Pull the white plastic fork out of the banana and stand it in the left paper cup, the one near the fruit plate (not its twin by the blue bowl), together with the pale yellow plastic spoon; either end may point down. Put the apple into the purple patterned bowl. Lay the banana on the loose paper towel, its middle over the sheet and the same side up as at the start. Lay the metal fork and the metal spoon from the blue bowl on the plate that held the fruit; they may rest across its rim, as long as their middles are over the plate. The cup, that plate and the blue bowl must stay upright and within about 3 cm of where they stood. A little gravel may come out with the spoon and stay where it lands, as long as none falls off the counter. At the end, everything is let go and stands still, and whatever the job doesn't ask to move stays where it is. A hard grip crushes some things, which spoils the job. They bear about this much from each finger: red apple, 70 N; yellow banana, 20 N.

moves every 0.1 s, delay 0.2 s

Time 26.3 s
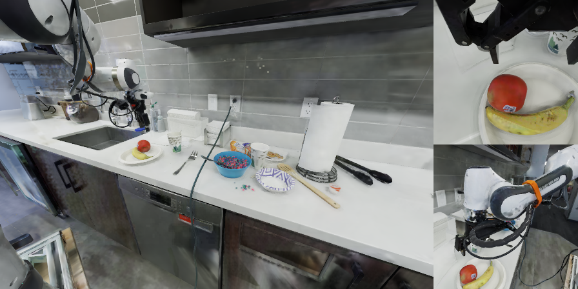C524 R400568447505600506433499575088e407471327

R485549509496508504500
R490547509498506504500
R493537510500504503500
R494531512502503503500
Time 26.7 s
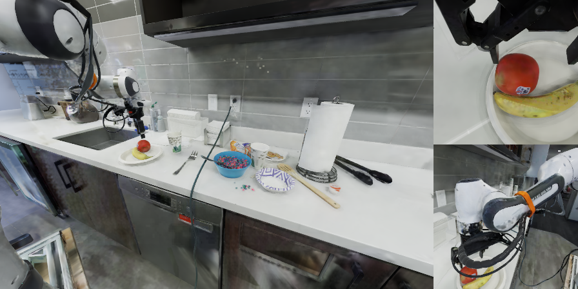C524 R394579447503600499441502581088e407476333

R494527511502502502500
R494525511502502502500
R494521510502502501500
R494520510503502501500
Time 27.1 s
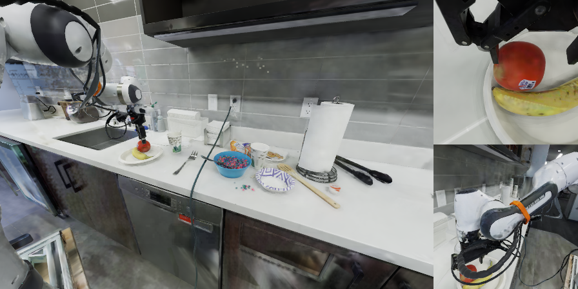C524 R394586447501600498442503581088e407479337

R495519509503502501500
R496521508502502501500
R496523507
R497524506
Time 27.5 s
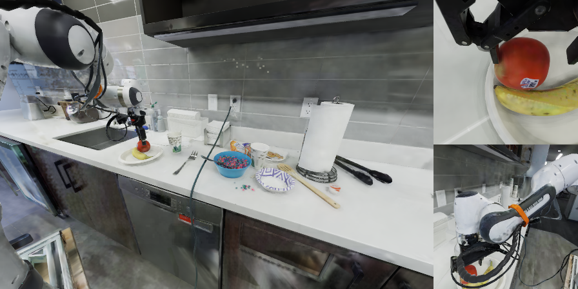C524 R394588448501600499442502581088e408480338

R497525505
R497523505
R498520504
R498517504
